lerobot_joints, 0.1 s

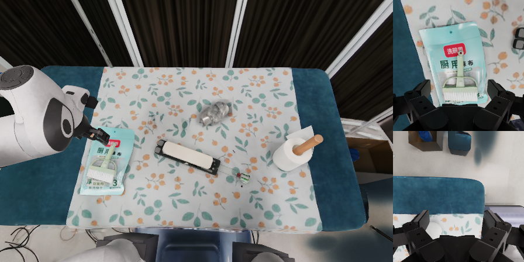R joints -15 -22 -29 -134 -12 114 2, 300 -575 319, -1 0 -100, -100 -9 1, 84. L joints 27 -18 -11 -156 -5 138 -15, 370 359 174, -1 0 -100, -17 -99 0, 85. Camera 150 -3 831, 39 3 -92, 8 -100 0
{"right_j1.pos": -15.3, "right_j2.pos": -22.0, "right_j3.pos": -29.1, "right_j4.pos": -134.5, "right_j5.pos": -12.0, "right_j6.pos": 114.1, "right_j7.pos": 2.3, "right_grip.pos": 99, "left_j1.pos": 27.2, "left_j2.pos": -17.6, "left_j3.pos": -11.0, "left_j4.pos": -156.2, "left_j5.pos": -5.0, "left_j6.pos": 138.3, "left_j7.pos": -15.3, "left_grip.pos": 100}

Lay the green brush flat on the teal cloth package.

{"right_j1.pos": -15.3, "right_j2.pos": -22.0, "right_j3.pos": -29.1, "right_j4.pos": -134.5, "right_j5.pos": -12.0, "right_j6.pos": 114.1, "right_j7.pos": 2.3, "right_grip.pos": 99, "left_j1.pos": 27.0, "left_j2.pos": -19.5, "left_j3.pos": -10.8, "left_j4.pos": -157.4, "left_j5.pos": -5.5, "left_j6.pos": 138.2, "left_j7.pos": -14.7, "left_grip.pos": 100}
